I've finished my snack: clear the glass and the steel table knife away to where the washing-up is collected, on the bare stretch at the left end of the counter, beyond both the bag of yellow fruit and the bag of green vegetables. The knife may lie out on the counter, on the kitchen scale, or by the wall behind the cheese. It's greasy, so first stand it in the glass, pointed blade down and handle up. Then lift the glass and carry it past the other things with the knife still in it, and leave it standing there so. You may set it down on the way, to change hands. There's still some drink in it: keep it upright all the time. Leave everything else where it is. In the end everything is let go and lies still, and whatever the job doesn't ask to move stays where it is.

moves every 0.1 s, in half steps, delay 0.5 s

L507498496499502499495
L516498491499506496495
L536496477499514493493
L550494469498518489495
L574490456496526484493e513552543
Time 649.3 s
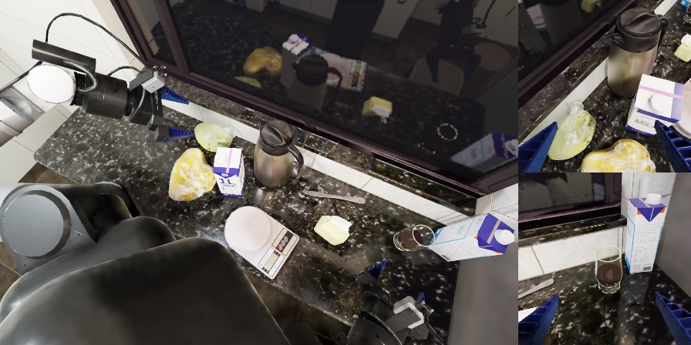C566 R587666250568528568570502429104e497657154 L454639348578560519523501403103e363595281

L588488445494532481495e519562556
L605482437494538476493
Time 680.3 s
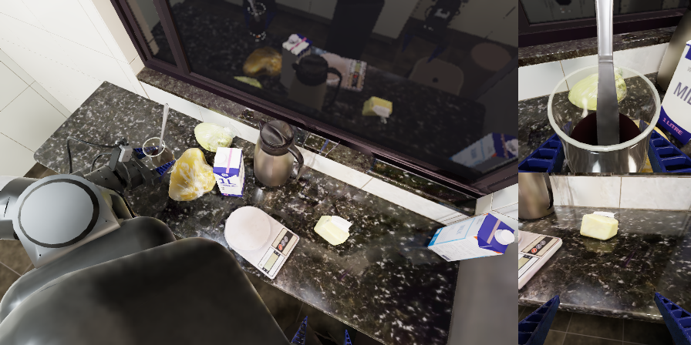C566 R542689223528534590595499470103e500615117 L426670341561533572576500435072e363584275

L422544590501476501490
L430544580501478501490
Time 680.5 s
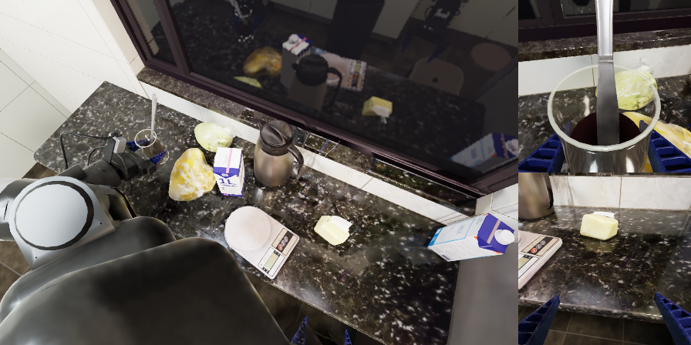C566 R542689223528534590595499470103e500615117 L416674351552533579583500445072e363588275

L443542565503482500490e512562516
L453540552501486499490e514558515
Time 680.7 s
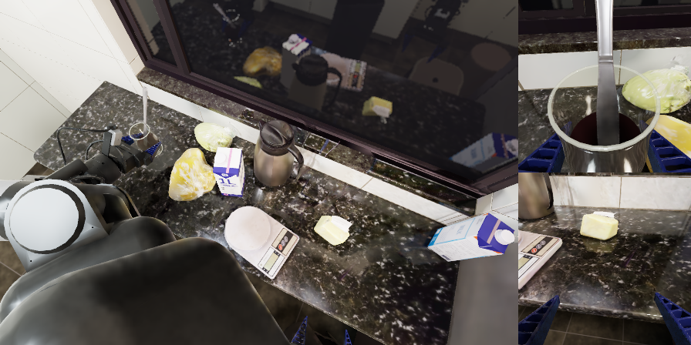C566 R542689223528534590595499470103e500615117 L407679361544533584588500453072e363594276

L468536536500490500490
L478530526501494501490
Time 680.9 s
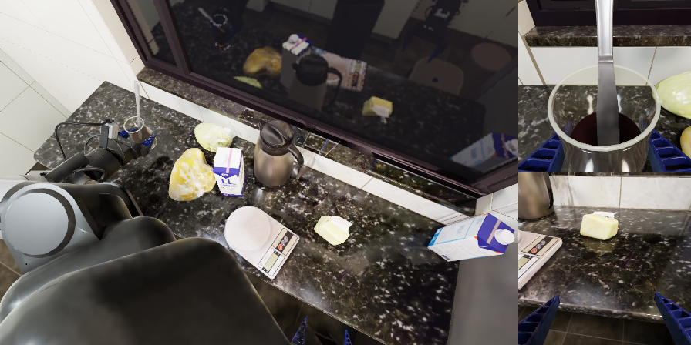C566 R542689223528534590595499470103e500615117 L399684370536532587592500462072e363600279

L490522512
L494514505
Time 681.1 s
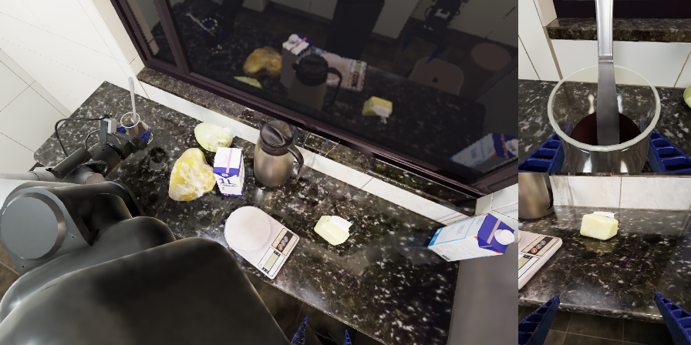C566 R542689223528534590595499470103e500615117 L392689378529532590595500469072e364606281

L498506504
L500502503
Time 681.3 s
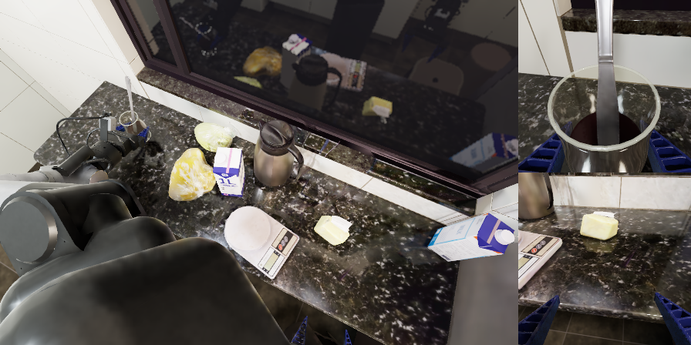C566 R542689223528534590595499470103e500615117 L388693383525532591596500473072e365612283

hold
hold
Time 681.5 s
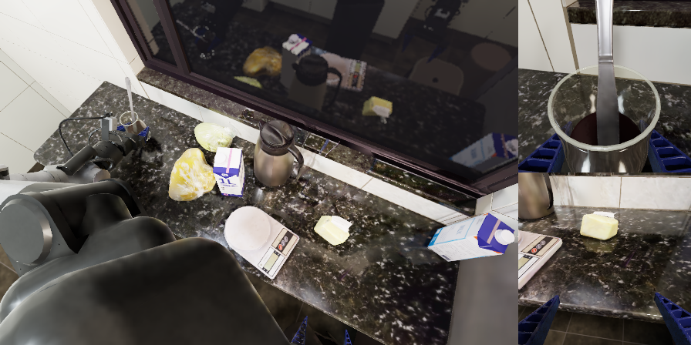C566 R542689223528534590595499470103e500615117 L386696384524533591597500475072e367615284

L500496503
L500496503
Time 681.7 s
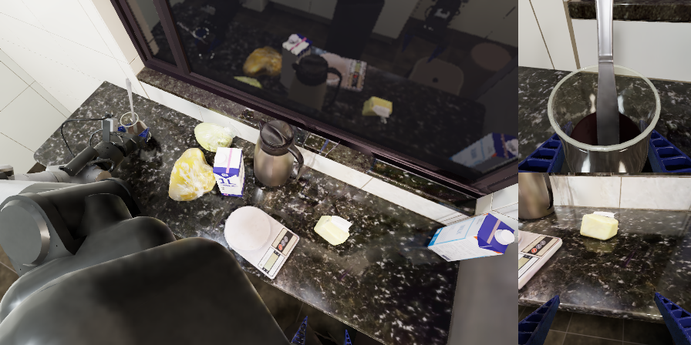C566 R542689223528534590595499470103e500615117 L386698385524533591597501475072e367616285

hold
hold
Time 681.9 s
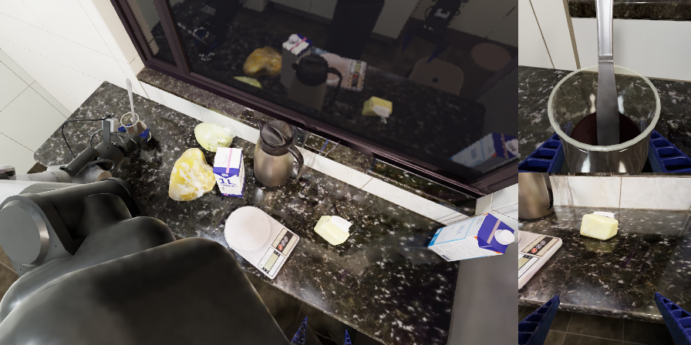C566 R542689223528534590595499470103e500615117 L386698385524533591597501475072e367617285

hold
L499500501
L499502501
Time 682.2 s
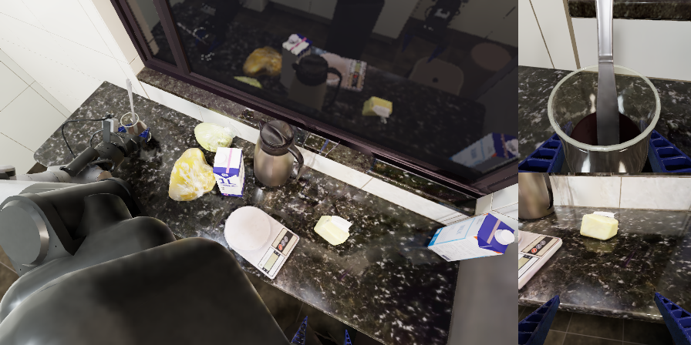C566 R542689223528534590595499470103e500615117 L386698385524532592597501475072e367617285

L500502500500500500524
L501502499500500500524
L500502497500500500519
L500506497
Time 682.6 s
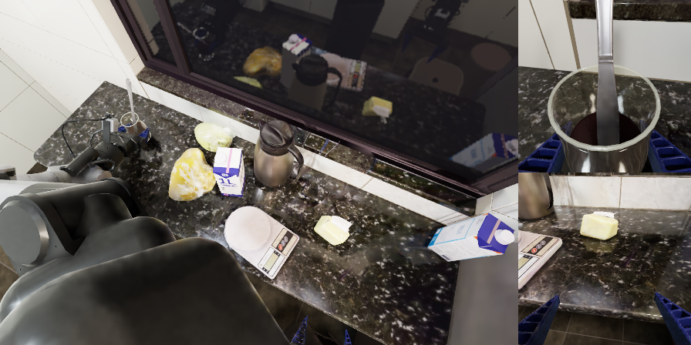C566 R542689223528534590595499470103e500615117 L386698385524532592597500475072e367617285

L500504497
hold
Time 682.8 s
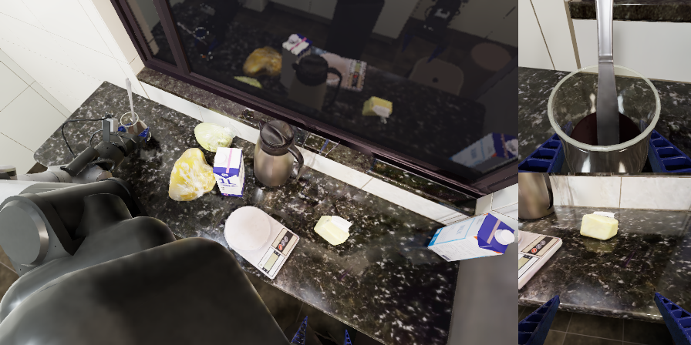C566 R542689223528534590595499470103e500615117 L385698385524532592597501475073e367617285

hold
L497500491499500499509
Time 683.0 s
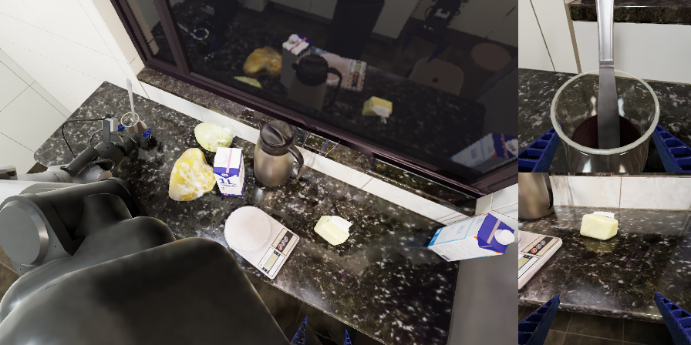C566 R542689223528534590595499470103e500615117 L386698385524531592597501475092e367617285

L496496484499500499509
L493488466500500500505
